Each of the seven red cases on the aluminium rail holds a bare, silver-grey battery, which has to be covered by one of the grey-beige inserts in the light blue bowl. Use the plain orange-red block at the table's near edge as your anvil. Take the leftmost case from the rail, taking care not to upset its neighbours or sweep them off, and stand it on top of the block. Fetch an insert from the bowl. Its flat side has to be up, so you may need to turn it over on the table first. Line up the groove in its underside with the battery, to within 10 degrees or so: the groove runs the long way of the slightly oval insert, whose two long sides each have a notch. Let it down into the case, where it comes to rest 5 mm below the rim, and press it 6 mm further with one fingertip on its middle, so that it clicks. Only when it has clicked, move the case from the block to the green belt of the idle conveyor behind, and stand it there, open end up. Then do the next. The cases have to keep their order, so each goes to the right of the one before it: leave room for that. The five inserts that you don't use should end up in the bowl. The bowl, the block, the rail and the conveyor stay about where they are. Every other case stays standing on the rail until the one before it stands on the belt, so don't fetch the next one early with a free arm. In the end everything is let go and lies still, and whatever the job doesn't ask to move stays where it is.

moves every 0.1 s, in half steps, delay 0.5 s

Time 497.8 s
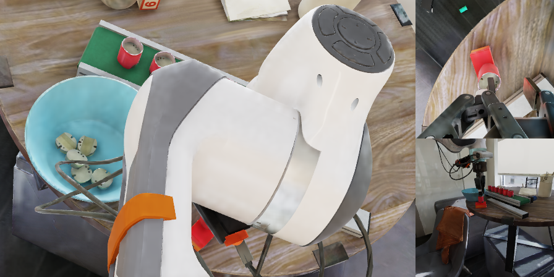C557 R554660317500600500448500585041e518572203

R500514506
R499516504
R499516504
R499516504
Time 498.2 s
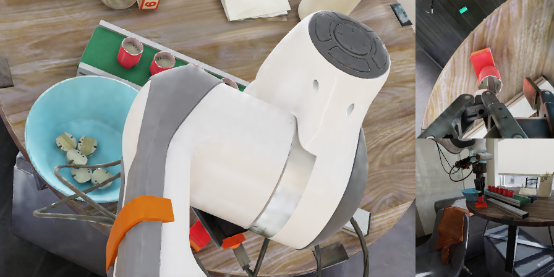C557 R554662317500600500448500585041e518572203

R499514504
R500512503
R500508506
R501506504
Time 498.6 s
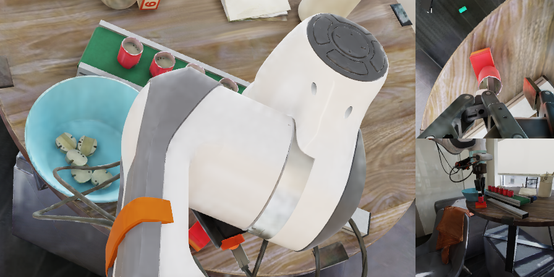C557 R554662317500600500448500585041e518572203

R501506504
R501506504
R501506504
R501500504
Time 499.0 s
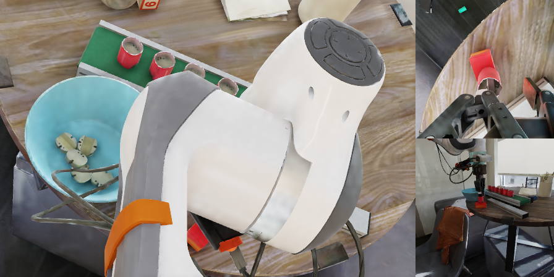C557 R554663317499600500448499585041e518572203

R501494504
R501482504
R501470504
R501460504
R501452501
R501456496501500496513
R503460492504500490513
R506468480508500480510
R510474470513502473500
R508482463515502470500
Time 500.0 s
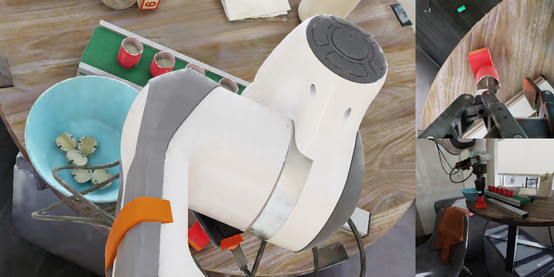C557 R554661318500600501448499585041e518572203

R504486459517502472500
R504488459515502476500
R503488460515504479500
R506496469511504486500
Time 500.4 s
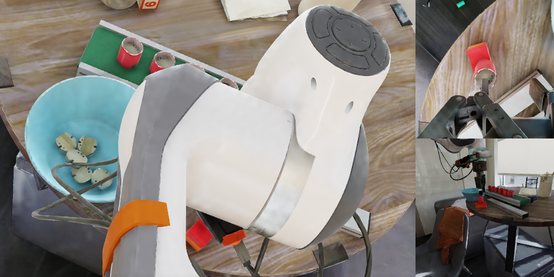C557 R555659318505600504447499585055e518572200

R507502476508504489500
R508506483506502491500
R511506489504502493500
R511502491503502494500
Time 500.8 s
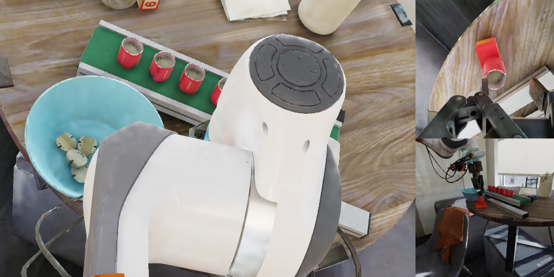C557 R556660315517598510447500584055e519570193

R514498494503504494500
R518498496503504494500
R518500498503504494500
R518500498503504494500
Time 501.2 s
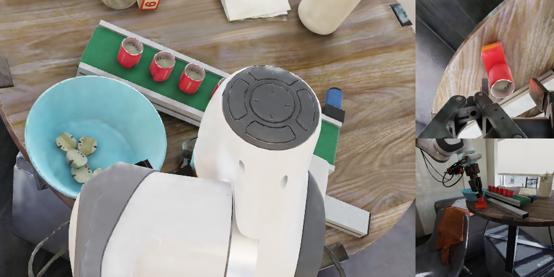C557 R555663313519597513446499584055e519570190

R517498500503504494500
R516494499503504494500
R516490499501504493500
R516488499501504493500
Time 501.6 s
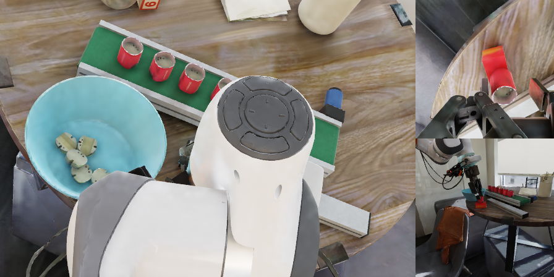C557 R555665313519597513446499584055e519570190

R516488499501504493500
R516488499501504493500
R513488499503502494500
R508490500
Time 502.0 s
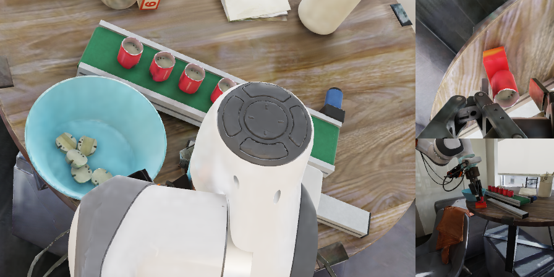C557 R556666313519597513446499584055e519570190

R504490499
R500492497
R497494497
R497498497
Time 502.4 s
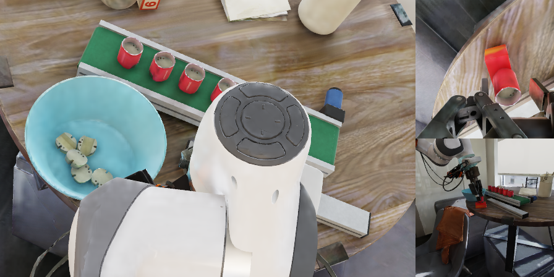C557 R557666313521597513447500585055e519570190

R497500497
R497504497
R497504497
R497504497
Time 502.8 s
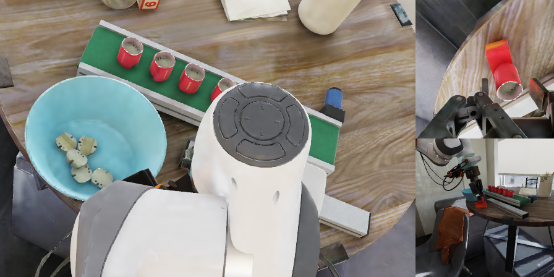C557 R558664313522597514447499585055e519570190

hold
hold
hold
hold
hold
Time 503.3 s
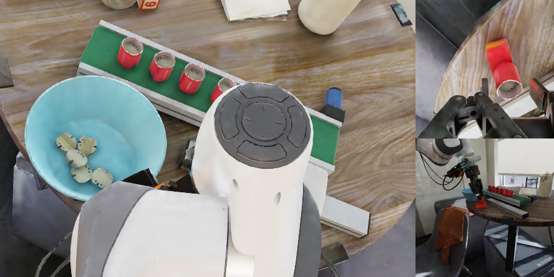C557 R558665313522597514447499585055e519570190

R499498499500500500460
R499498499500500500460
R499498499500500500460
R499500499500500500460
R500500500500500500468
R500500500500500500471
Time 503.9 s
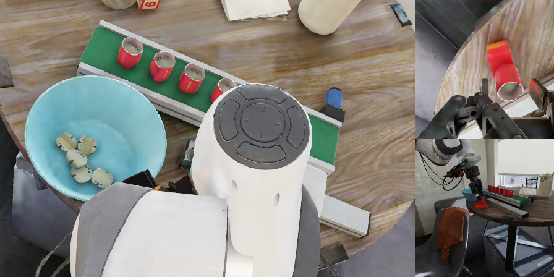C557 R558665312522597514447499585052e519569190

R500500500500500500472
R500500500500500500472
hold
hold
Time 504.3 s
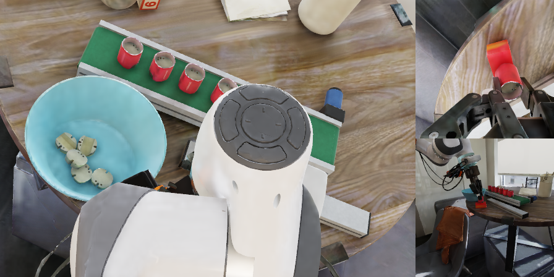C557 R557665312522597514447499585029e519569189

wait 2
R500492500
R500486500
R503470503
R507456507499502501490
R524442524497508500490
R540432539497512500490
R555436558497516500490
R564448572497518503490
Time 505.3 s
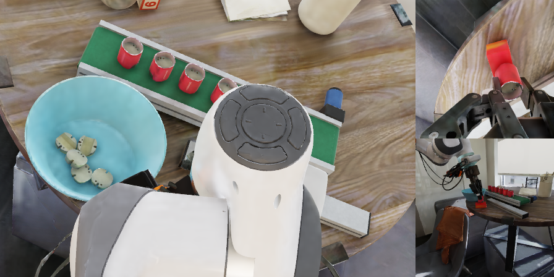C557 R557664312522596515447499585029e520569189

R567462580496518504490
R571474587494516503490
R573480592494514503490
R574484593494512503490
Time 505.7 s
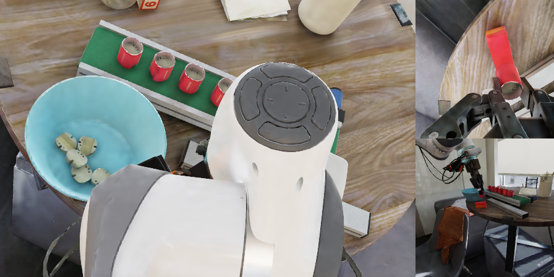C557 R561654315523596515450499587029e520570190

R556490575494508503490
R557496576494508503490
R560500579496508504490
R563500582496510504490
